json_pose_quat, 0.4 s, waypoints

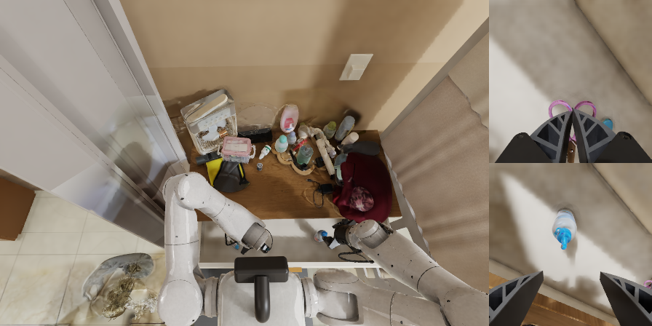R 217 -301 4, 23 24 -94, -65 76 4, 62. L 192 11 -124, 1 -1 -100, -77 64 -1, 9. Camera 48 26 1031, 43 2 -90, 0 -100 -2
{"right": {"position": [0.217, -0.301, 0.004], "rotation": [0.151, -0.341, 0.925, 0.076], "gripper": 0.062}, "left": {"position": [0.192, 0.011, -0.124], "rotation": [0.002, -0.425, 0.905, -0.005], "gripper": 0.009}}

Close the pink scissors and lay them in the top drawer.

{"right": {"position": [0.245, -0.272, 0.055], "rotation": [0.137, -0.296, 0.942, 0.079], "gripper": 0.044}, "left": {"position": [0.190, 0.013, -0.179], "rotation": [0.002, -0.424, 0.906, 0.000], "gripper": 0.000}}
